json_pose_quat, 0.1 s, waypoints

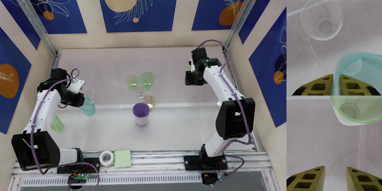R 377 -269 145, 35 0 -94, -2 -100 -1, 25. L 280 302 142, 31 -15 -94, -34 -94 4, 5. Camera -177 -15 948, 51 0 -86, -2 -100 -2
{"right": {"position": [0.377, -0.269, 0.145], "rotation": [0.003, -0.984, 0.012, -0.177], "gripper": 0.025}, "left": {"position": [0.280, 0.302, 0.142], "rotation": [0.050, 0.970, -0.167, 0.168], "gripper": 0.005}}

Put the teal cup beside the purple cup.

{"right": {"position": [0.362, -0.297, 0.160], "rotation": [0.019, -0.981, -0.016, -0.192]}, "left": {"position": [0.275, 0.279, 0.150], "rotation": [0.054, 0.966, -0.176, 0.181], "gripper": 0.000}}
